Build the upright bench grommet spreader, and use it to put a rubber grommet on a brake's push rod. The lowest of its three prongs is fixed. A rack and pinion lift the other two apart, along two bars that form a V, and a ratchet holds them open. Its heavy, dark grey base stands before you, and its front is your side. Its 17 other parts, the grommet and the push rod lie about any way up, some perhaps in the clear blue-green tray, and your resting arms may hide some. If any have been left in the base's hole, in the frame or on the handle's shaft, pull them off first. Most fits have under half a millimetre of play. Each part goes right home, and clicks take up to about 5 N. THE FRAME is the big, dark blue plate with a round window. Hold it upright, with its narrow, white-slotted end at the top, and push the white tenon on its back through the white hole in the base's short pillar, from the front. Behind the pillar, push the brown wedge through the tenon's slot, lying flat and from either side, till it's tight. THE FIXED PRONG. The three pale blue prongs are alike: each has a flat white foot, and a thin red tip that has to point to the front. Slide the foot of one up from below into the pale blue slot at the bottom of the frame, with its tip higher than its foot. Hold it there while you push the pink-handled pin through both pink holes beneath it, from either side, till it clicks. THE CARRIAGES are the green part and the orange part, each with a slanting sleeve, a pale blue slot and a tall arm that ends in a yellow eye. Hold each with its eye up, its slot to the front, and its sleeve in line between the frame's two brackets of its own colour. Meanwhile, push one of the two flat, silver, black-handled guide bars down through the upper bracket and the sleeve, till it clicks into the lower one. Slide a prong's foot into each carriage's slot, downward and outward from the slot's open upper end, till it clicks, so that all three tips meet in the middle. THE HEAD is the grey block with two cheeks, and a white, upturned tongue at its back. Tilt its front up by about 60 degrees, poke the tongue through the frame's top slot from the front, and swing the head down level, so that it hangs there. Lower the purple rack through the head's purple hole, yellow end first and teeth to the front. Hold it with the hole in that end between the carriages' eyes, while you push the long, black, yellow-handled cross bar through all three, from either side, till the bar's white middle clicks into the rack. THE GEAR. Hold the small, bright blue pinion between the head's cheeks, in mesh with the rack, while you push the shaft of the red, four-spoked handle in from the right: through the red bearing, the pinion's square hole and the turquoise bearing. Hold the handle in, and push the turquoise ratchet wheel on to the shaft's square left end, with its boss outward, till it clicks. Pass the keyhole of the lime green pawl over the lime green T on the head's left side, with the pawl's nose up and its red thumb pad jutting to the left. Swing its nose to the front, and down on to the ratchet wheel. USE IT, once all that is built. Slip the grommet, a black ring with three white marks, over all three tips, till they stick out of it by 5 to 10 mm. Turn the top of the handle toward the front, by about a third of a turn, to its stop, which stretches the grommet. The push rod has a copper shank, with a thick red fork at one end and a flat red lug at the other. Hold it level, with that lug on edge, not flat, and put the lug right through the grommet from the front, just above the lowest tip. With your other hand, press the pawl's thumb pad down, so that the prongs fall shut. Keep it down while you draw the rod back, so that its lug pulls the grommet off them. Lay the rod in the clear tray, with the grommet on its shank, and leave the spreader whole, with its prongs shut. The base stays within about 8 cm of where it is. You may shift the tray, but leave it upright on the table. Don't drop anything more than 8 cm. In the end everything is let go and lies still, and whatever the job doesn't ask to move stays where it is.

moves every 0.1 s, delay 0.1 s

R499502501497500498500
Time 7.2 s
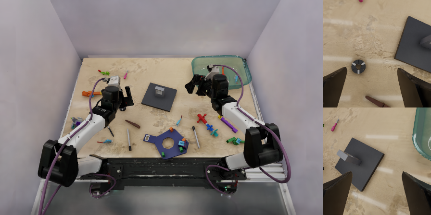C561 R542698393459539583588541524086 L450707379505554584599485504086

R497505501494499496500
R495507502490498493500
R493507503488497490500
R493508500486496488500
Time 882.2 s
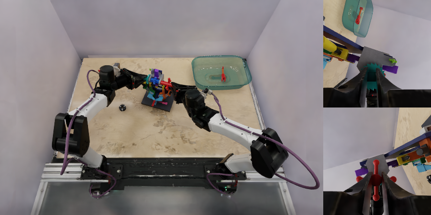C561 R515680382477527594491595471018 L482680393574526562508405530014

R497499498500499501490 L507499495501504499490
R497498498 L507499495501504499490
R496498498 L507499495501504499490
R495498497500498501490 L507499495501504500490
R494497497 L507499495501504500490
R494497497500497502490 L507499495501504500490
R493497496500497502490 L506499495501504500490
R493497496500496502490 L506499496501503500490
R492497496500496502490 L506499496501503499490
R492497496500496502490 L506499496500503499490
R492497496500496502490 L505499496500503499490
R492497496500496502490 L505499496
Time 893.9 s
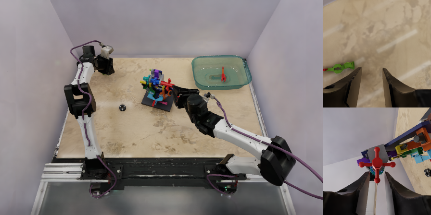C561 R516678374476526594492596472028 L423722440538567563588494452035

L447508500497486508500
L451508500497487507500
L462507499497490506500
L480506496497493504500
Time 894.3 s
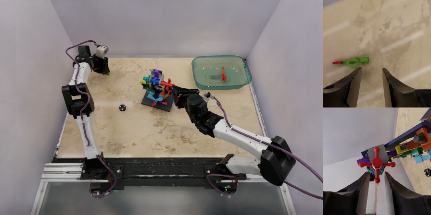C561 R516678374476526594492596472028 L413723441531568566592498460035

L496505496497497503500
L504503497
L507502497
L508501498
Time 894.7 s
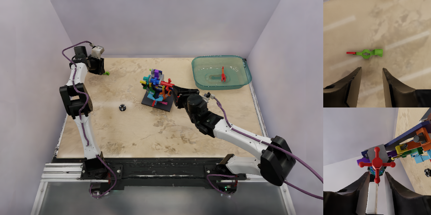C561 R516678374476526594492596472028 L407724440524571566594501465035

L508500499
L505500499
L502500499
hold
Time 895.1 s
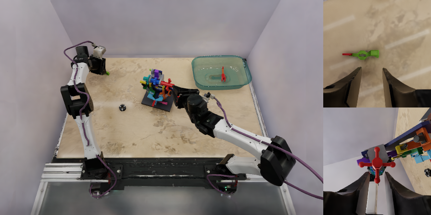C561 R516678374476526594492596472028 L409724440525571566593501464035

hold
hold
hold
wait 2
L500498500
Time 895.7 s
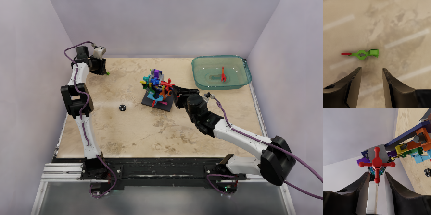C561 R516678374476526594492596472028 L410725440525572565593500464035

L500497500
L502507505
L505513509
L505514510
L508517512
